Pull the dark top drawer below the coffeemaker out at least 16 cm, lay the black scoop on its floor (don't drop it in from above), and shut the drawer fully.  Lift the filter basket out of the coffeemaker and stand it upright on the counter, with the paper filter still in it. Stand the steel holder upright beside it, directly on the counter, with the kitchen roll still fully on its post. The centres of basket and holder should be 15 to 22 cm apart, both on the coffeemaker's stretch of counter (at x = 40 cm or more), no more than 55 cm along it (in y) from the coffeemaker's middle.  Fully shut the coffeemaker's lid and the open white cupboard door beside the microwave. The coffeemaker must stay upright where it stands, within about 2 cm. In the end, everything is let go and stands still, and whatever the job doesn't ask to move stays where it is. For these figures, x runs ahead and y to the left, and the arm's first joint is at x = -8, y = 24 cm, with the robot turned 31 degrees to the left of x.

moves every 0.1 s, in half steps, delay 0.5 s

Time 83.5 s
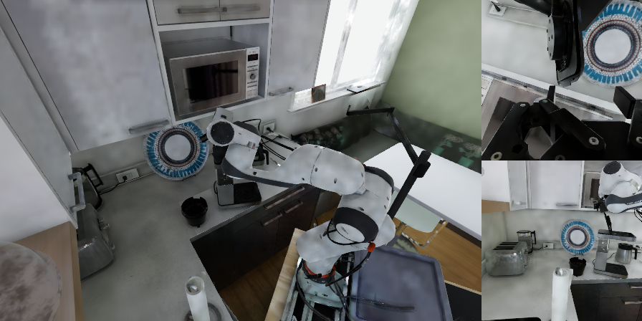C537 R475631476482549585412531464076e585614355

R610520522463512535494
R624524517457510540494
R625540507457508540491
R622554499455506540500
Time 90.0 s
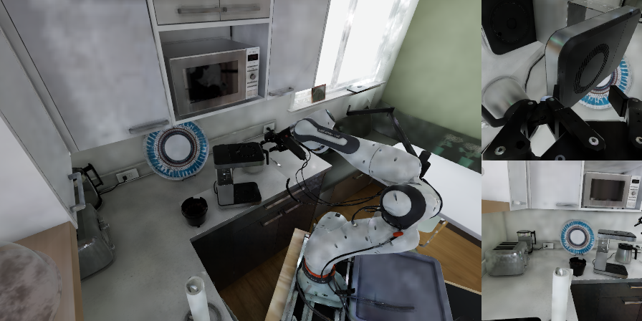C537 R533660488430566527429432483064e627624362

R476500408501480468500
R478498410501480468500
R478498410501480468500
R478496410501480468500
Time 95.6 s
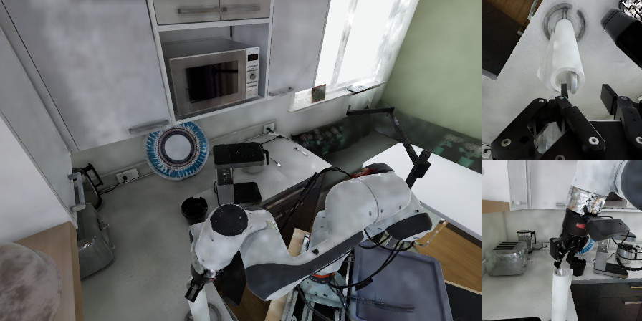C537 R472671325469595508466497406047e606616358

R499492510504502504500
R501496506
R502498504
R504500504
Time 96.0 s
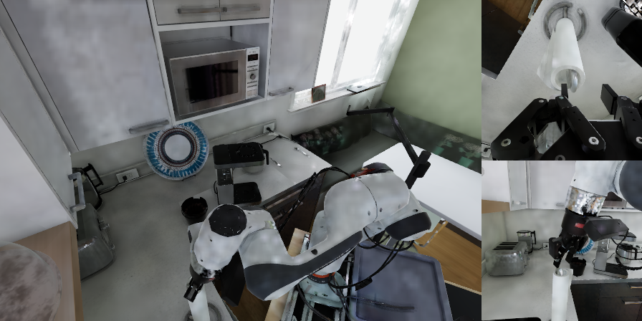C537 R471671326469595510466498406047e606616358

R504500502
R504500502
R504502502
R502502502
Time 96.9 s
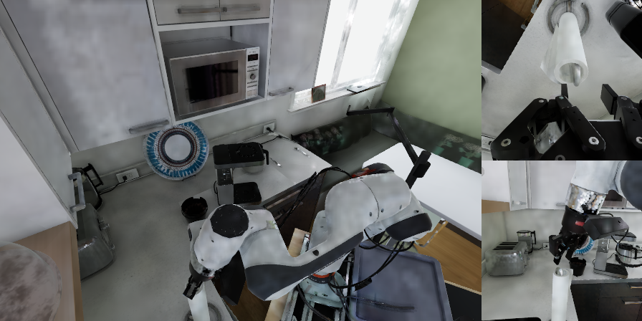C537 R470669327467594512465500406047e606616358

hold
hold
hold
hold
R490526503500496500500
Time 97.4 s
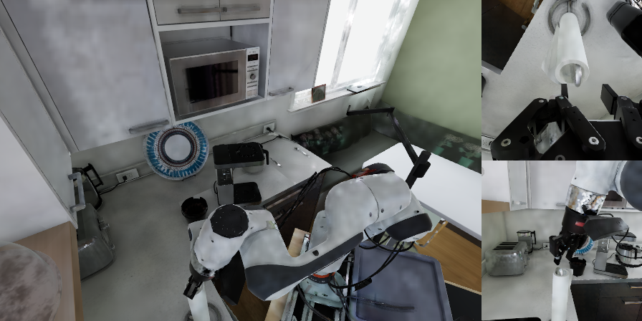C537 R471670328468594512465500406047e606616358

R481550508500494498500
R480548506500494498500
R480546504500492498500
R478540500500492500500
R478538500500492500500
R480538500500494500500
R484528499500494498500
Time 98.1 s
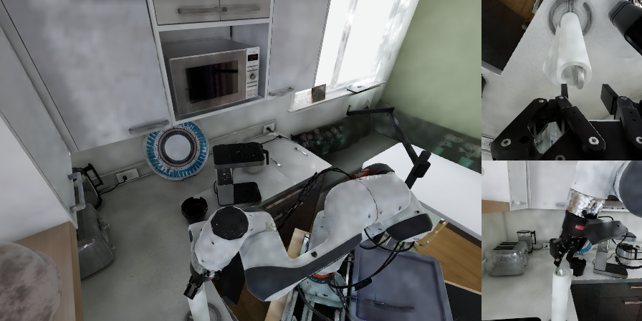C537 R470675329468594512465500406047e606616357

R486516497500494498500
R488508495500494498460
R490504495500494500460
R490502495502494500460
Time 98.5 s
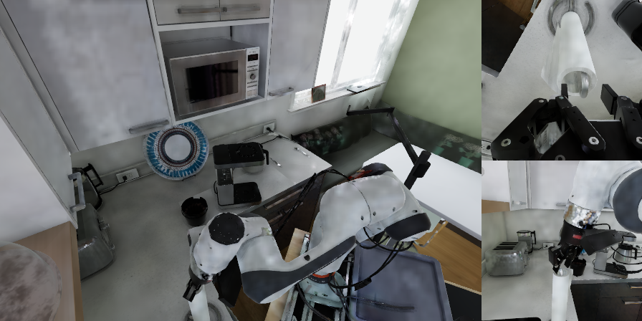C537 R468679330467594512466499406047e605616358

R490504495502494500465
R492504497502494498474
R492502497500496498483
R494500499500498498491
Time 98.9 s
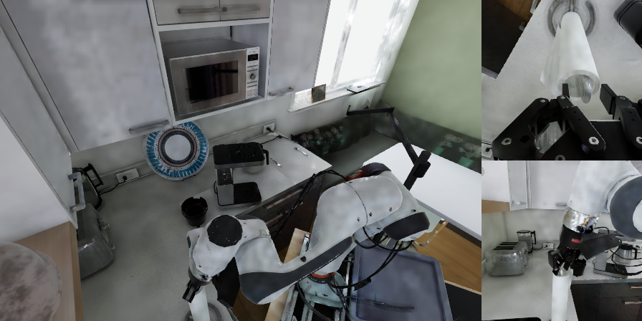C537 R467681330467594511466499406031e604616358

R496500498500498498491
R498500498500500498491
hold
hold
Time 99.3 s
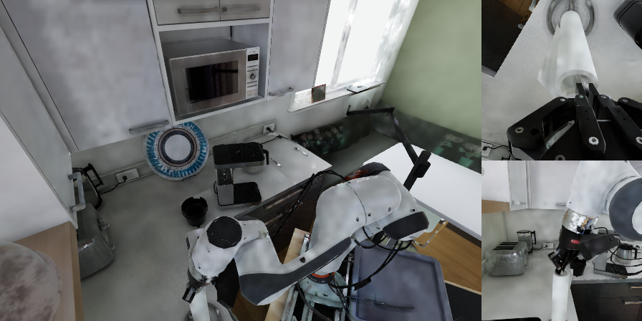C537 R467681329467594511468500405009e603615358

hold
hold
R504472500
R504444500
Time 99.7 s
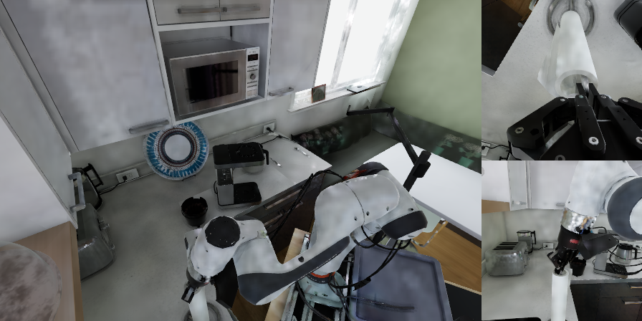C537 R466681329467594511468500405009e602615358

R504444500
R502448500
R500458502
R502466504
R502470504
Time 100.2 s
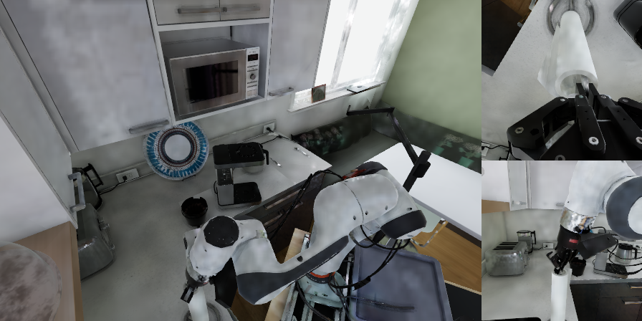C537 R466681329468594511468500405009e602615358

R502470504
R502472504
R502480504
R504488504
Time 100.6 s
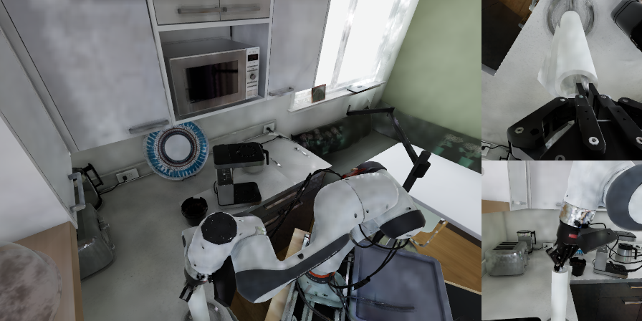C537 R466678329469594511468500405009e601615358

R504496504
R506500501
R504502502
R504502500
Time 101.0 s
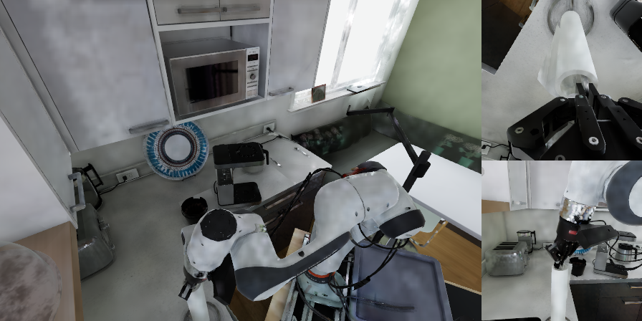C537 R466675329468594511468500405009e601615359

R504504500
R502504500
R502506500
R486504525
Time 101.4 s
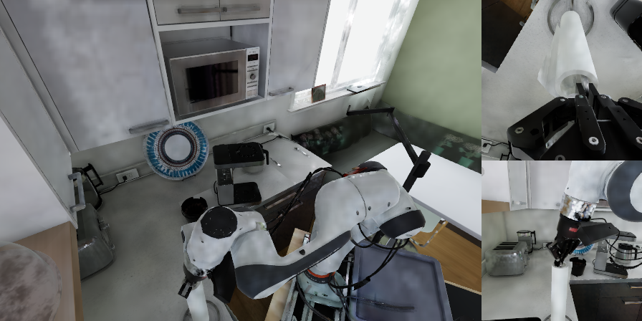C537 R466674329468594511468500405009e602615359

R471502553
R456500574500498502491
R445500583
R435502584
R431502579
R427502577
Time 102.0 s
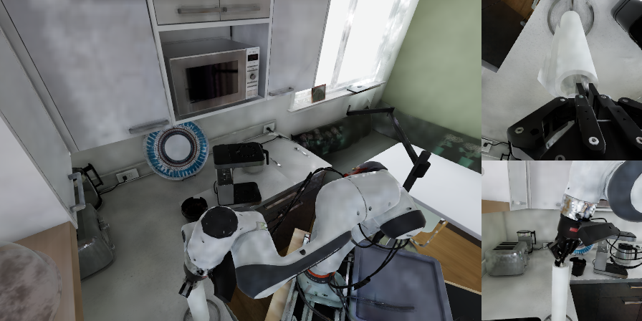C537 R466674332468594512468501405009e602615359

R424500575496496502491
R424498573496496502491
R422494573496496502491
R420494573496496504491
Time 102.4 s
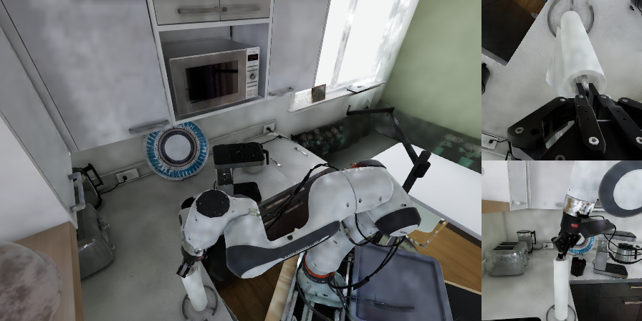C537 R460673345469594513468502405009e599614361

R418494574496496504491
R418494574496496504491
R416496576496496502491
R416496574496496502491
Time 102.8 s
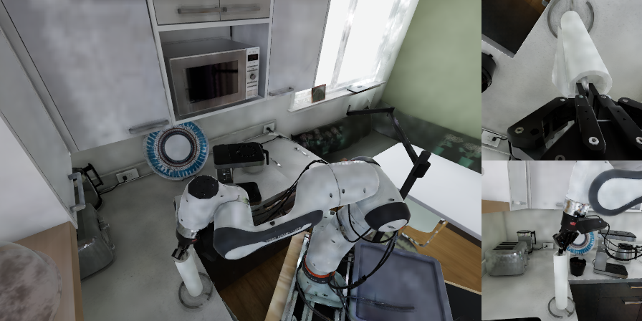C537 R454674358469594512468502405009e594613363

R416496576496496502491
R414496576494496505491
R414498576494498505491
R414498576496498504491
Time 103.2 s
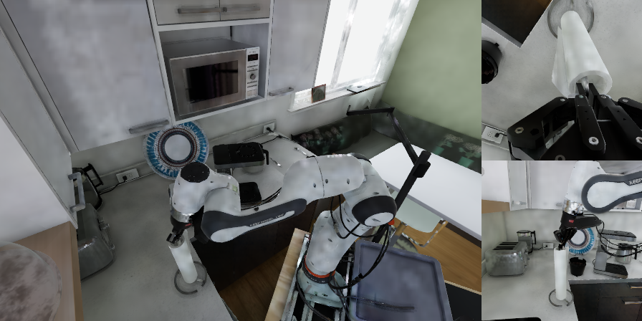C537 R447673371469594512469502405009e588612367

R414498576496496504491
R412498576496496504491
R413500578496496504491
R413500578496496504491
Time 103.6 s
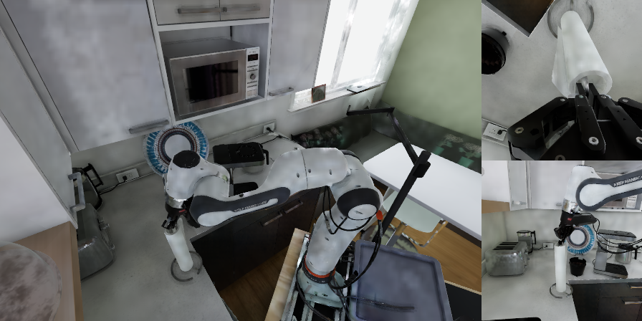C537 R439673383469594512470502405009e580612372

R413502578496496504491
R413502578494498505491
R413502580494498503491
R416502576494498503491
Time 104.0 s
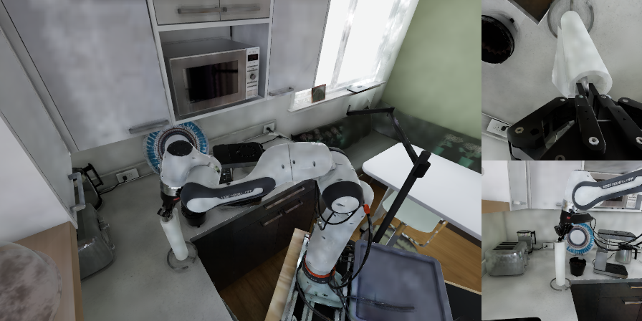C537 R432673396469594512471502404009e572612377

R431502554
R440512544
R447518535
R456516524
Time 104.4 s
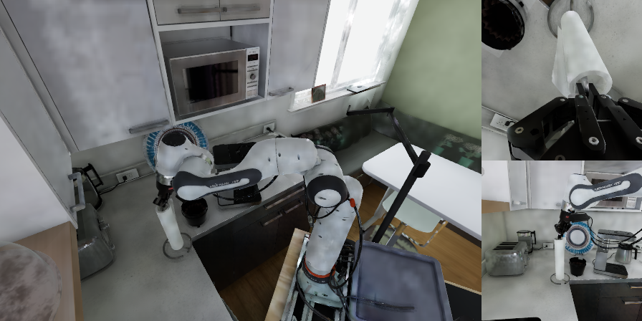C537 R424673408468594511471502404010e564614383

R465524513
R472528505
R476530500
R478528498
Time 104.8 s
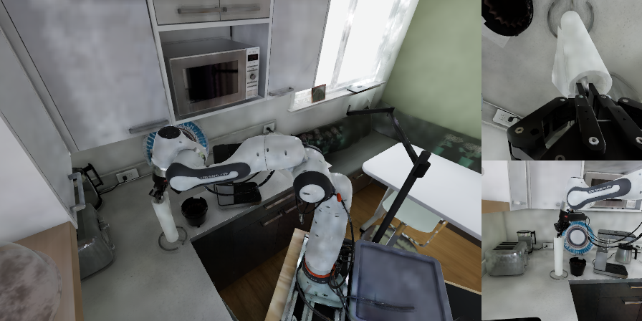C537 R417674417467594511472501404010e558617388

R478526498
R478528498
R478528498
R478530496
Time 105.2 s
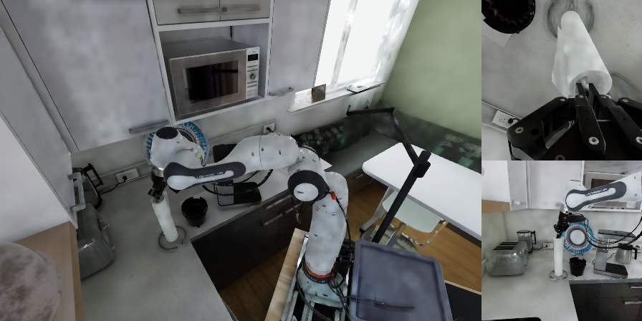C537 R416677419468594510472501404010e555618390

R480528496
R480522496
R480518496
R482518496
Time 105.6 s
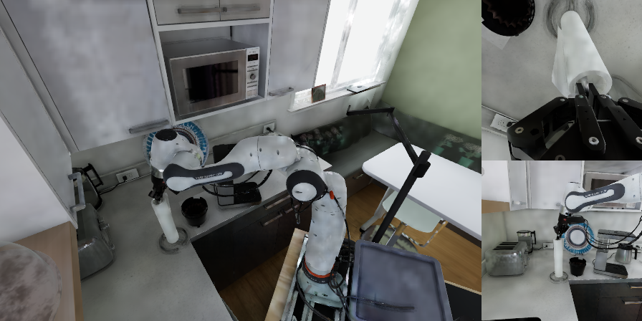C537 R416680419469595510472501404010e554618391

R482516496
R482516496
R482516496
R484516497
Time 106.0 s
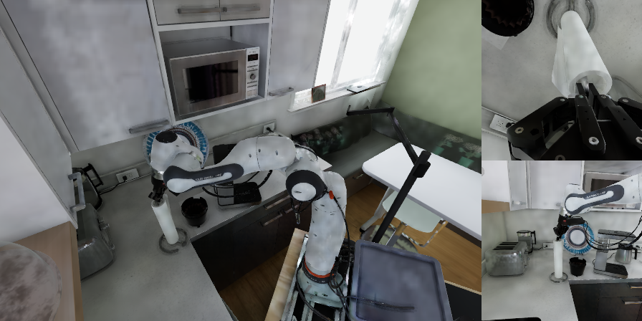C537 R415681419469595510472501404010e554619391

R490516497
R493514495
R497514494
R499514494
R502514496
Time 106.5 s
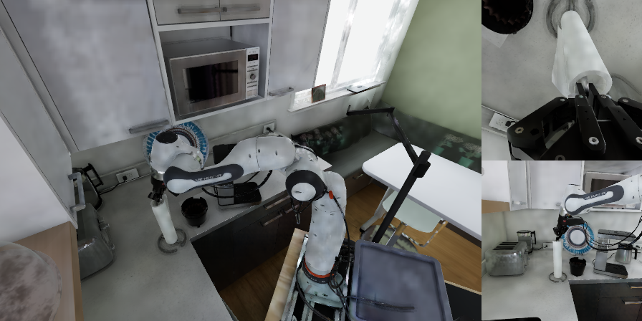C537 R414681419467594510472500404010e554619391

R502514496
R502514496
R502514496
R502506498500500498540
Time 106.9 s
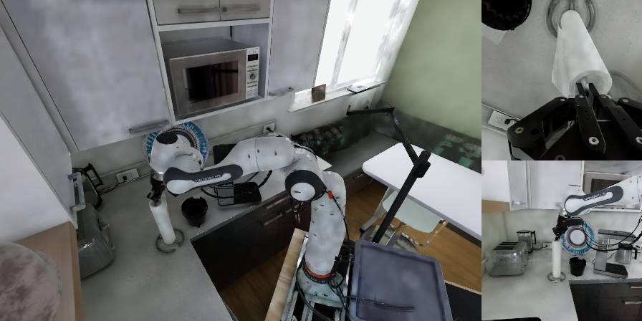C537 R413681419466594510472500404010e553619391

R502500502500500498540
R502500502500500498540
R502498504500500498540
R520456500500500498540
R536414497500500498540
R567378490500500498540
R599352481500500498534
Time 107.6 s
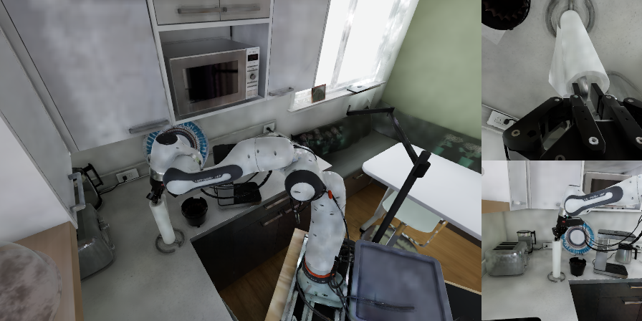C537 R413682419466594509473500404028e553619391

R589382480498498496525
R598390475498498496517
R604398475496498496508
R587428480496498496500
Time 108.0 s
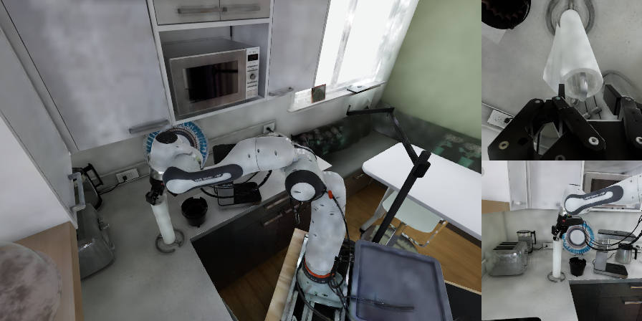C537 R414677419466593510472500404062e556618390

R567452486
R547478492
R536492495
R530494495496498496500
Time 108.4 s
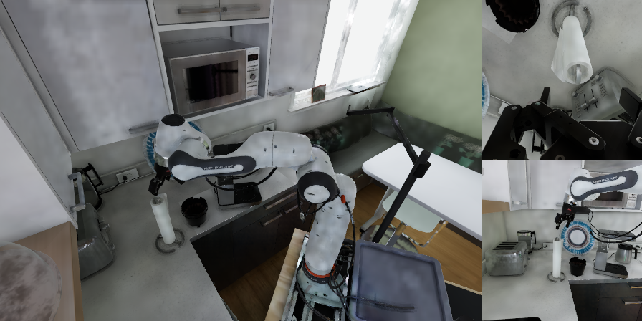C537 R424660417466593511472501404087e563615385

R528490495
R526488496
R520488496
R512492497
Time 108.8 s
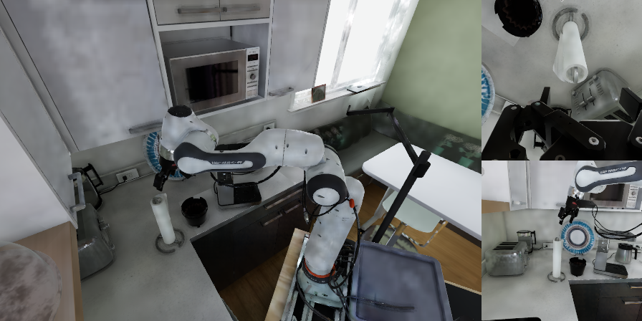C537 R429655415466593511472501404087e568613382

R504498500
hold
R496504502
R496504502
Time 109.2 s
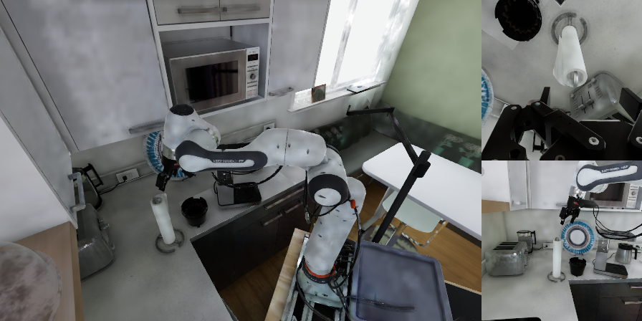C537 R432654415467594509473500404087e569613382

R494500501
R494500501
R494500501
R494500501
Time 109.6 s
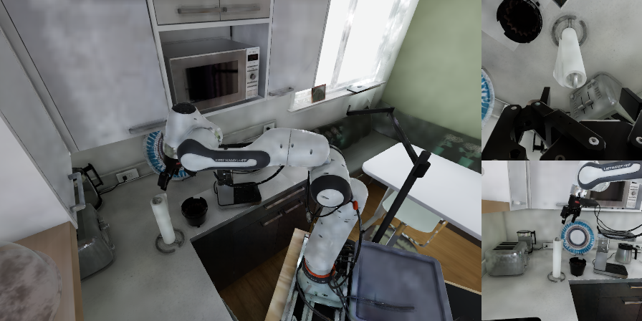C537 R433654415467594509473500404087e570613381

R494500501
R494500501
R494500501
R494500501
R494498501
R494498501
R494496501
R494496501
R494496501
R496496500
R496498498
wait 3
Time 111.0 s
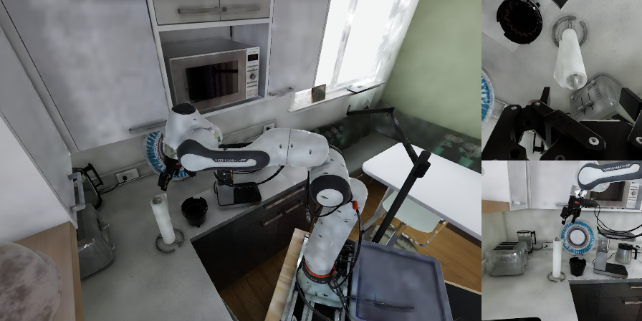C537 R433654415467594509473500404087e570613381

hold
hold
hold
hold
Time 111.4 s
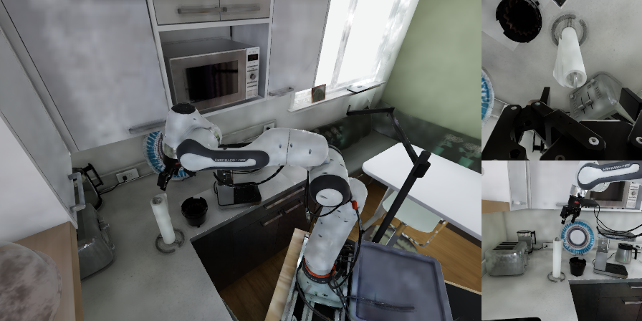C537 R433654415467594509473500404087e570613381

done
